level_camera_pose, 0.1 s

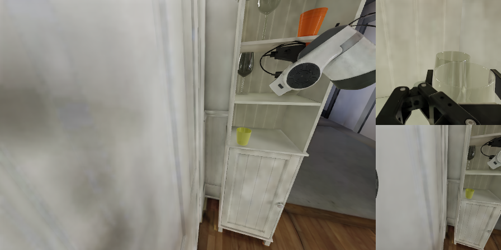R 514 15 659, 56 0 83, 83 -2 -56, 75. Camera 382, -1 38 92, 100 3 0
R629504415556500583583498444075

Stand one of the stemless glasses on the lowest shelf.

R619503400557501582582499443036
